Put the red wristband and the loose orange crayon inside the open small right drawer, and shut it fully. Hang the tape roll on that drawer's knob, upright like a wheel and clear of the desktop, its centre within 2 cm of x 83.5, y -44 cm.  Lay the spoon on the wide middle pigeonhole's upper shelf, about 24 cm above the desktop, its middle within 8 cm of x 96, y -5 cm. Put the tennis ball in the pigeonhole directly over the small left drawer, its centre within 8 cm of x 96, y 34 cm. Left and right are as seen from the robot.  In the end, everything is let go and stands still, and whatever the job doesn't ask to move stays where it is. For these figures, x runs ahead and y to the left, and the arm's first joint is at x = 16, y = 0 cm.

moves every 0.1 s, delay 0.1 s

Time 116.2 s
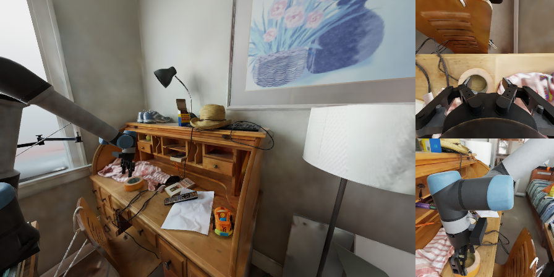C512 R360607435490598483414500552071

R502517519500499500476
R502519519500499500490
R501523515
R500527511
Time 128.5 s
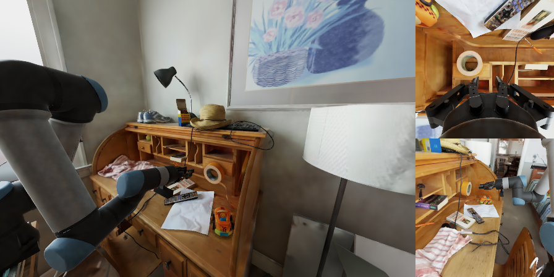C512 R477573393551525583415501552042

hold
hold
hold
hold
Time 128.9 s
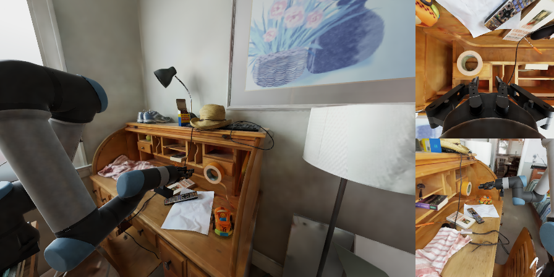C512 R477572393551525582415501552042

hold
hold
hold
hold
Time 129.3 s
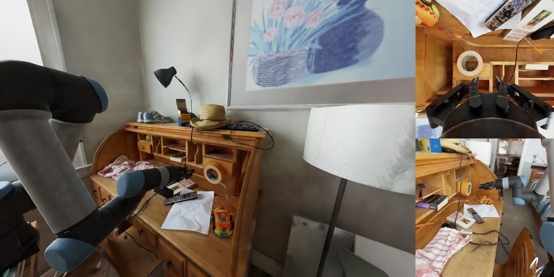C512 R477573393551525582415501552042

hold
hold
hold
hold
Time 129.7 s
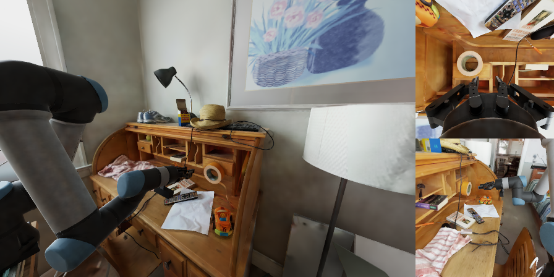C512 R477573393551525582415501552042

done
